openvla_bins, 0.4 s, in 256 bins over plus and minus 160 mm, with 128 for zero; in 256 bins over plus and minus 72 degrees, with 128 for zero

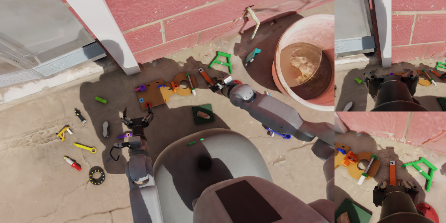R 239 -174 1140, -28 -36 89, 81 -59 2, 36. L -136 -26 914, -12 -78 61, 99 -16 0, 97. Camera 1142, 0 -5 -100

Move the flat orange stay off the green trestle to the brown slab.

127 127 130 129 128 128 0 128 128 128 128 128 128 255
